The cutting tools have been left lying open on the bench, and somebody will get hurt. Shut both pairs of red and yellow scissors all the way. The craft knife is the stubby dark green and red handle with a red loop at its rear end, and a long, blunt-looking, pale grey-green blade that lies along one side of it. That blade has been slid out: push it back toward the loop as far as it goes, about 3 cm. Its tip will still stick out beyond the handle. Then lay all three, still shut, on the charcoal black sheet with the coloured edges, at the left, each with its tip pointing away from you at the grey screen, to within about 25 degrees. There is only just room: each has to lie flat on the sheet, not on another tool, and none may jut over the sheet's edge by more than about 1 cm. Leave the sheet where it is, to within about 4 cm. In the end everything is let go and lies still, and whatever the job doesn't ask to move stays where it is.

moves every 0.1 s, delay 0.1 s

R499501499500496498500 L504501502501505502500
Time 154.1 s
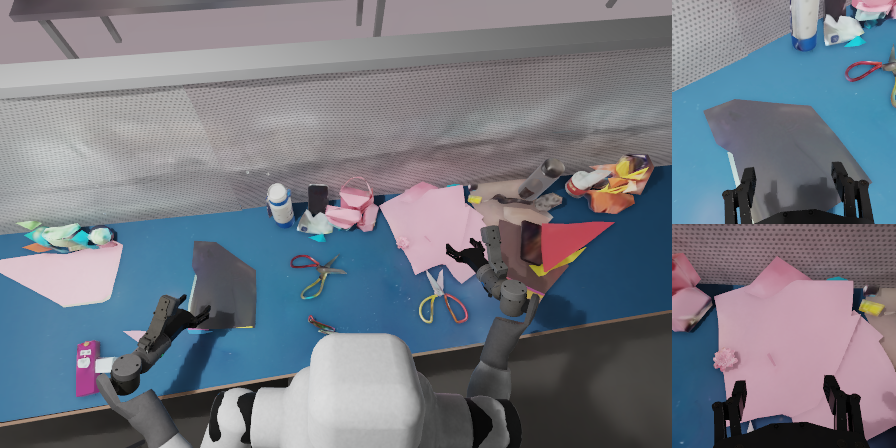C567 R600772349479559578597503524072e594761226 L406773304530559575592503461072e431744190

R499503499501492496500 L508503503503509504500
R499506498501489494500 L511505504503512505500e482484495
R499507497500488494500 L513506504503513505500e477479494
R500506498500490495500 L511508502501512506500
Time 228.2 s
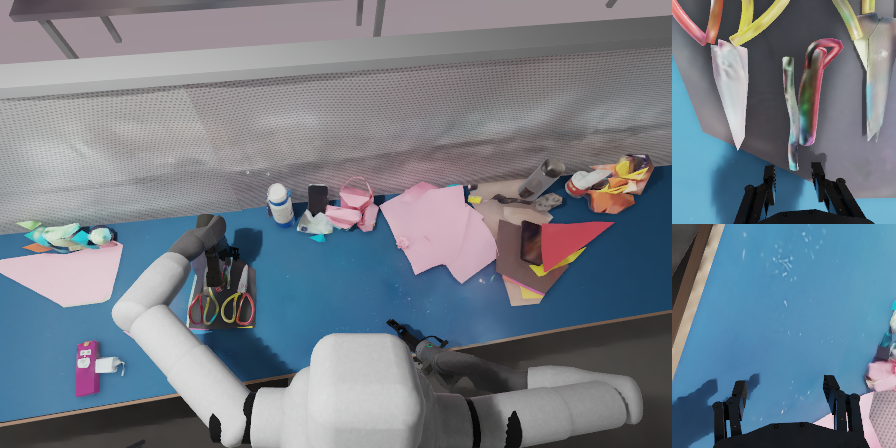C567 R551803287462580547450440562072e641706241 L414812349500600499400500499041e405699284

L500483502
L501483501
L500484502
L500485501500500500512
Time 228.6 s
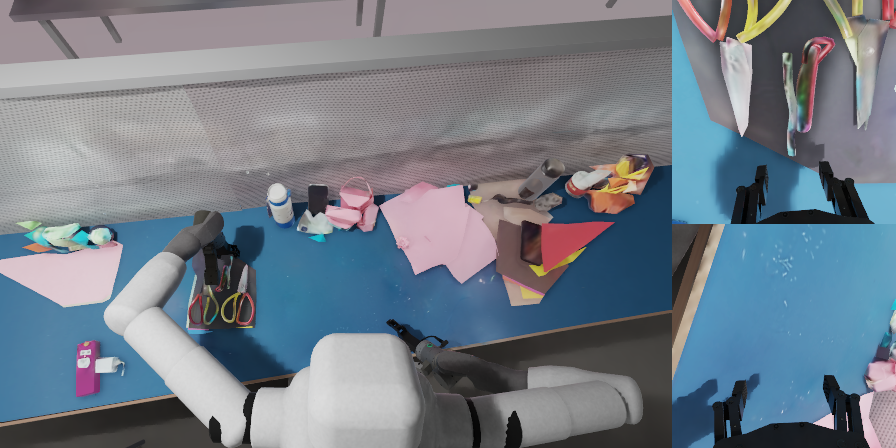C567 R551803287462580547450440562072e641706241 L414806349500600500400500498050e404696283

L500484501500500500512
L500485502501500500508
L500490502
L500496501e501494501
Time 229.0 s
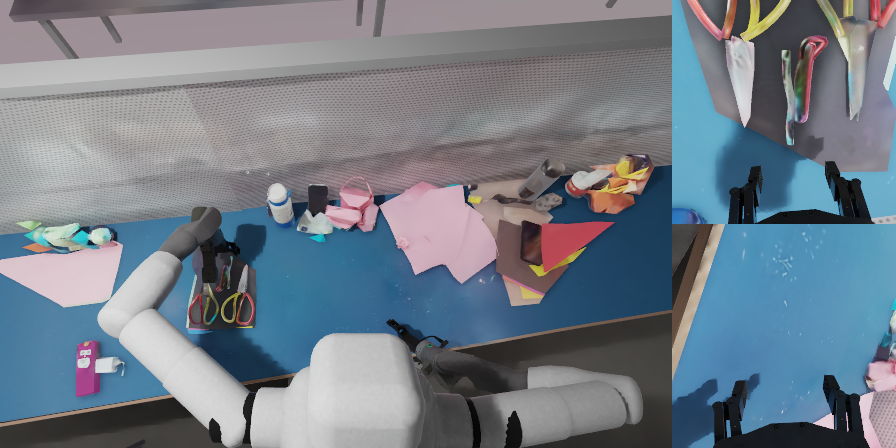C567 R551803287462580547450440562072e641706241 L414801350499600500400499498061e403694281

Le502495502
hold
L501498501
L501499501
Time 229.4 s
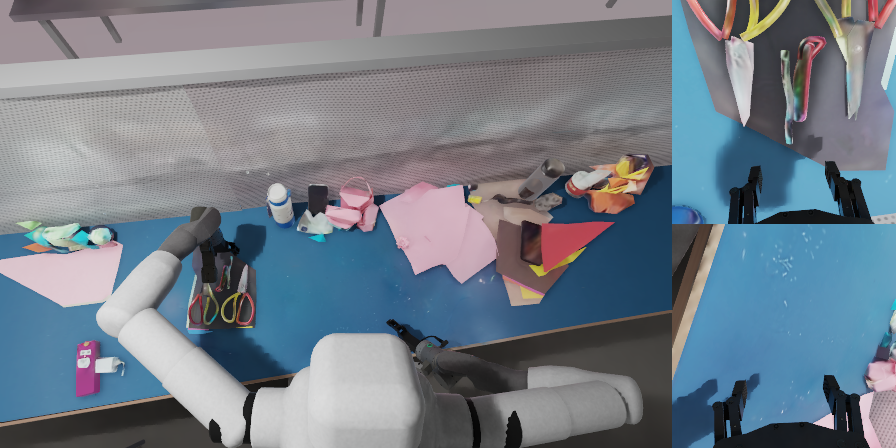C567 R551803287462580547450440562072e641706241 L414801349499600500400499498061e403693281

hold
hold
hold
hold
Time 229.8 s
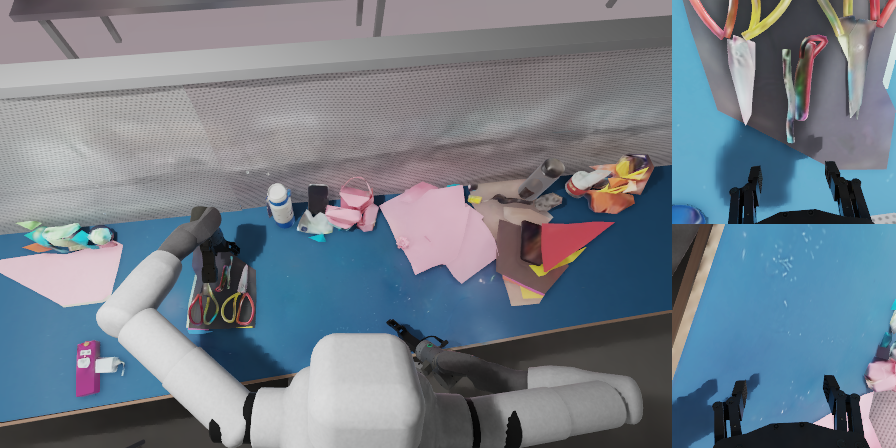C567 R551803287462580547450440562072e641706241 L414801350500600500400500498061e403693281

hold
hold
hold
hold
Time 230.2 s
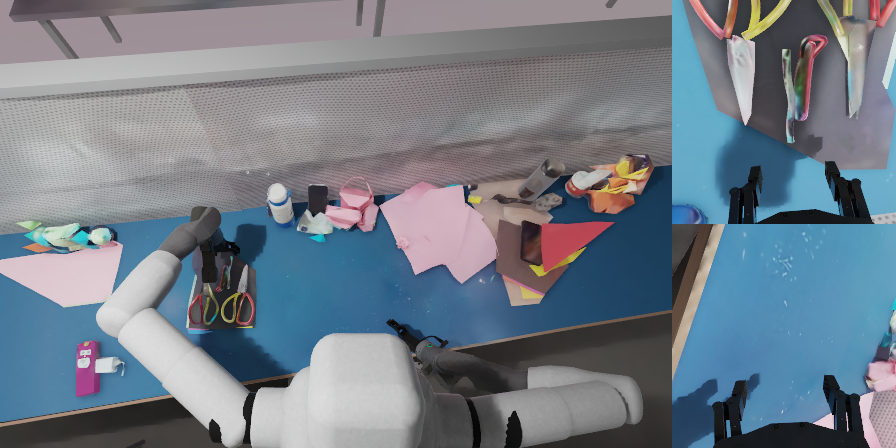C567 R551803287462580547450440562072e641706241 L414801350500600500400500498061e403693281

hold
hold
hold
hold
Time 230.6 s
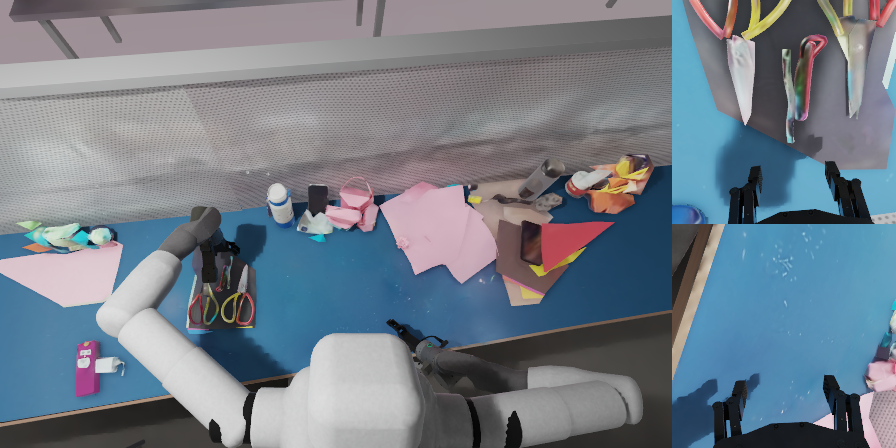C567 R551803287462580547450440562072e641706241 L414801350500600500400500498061e403693281

done
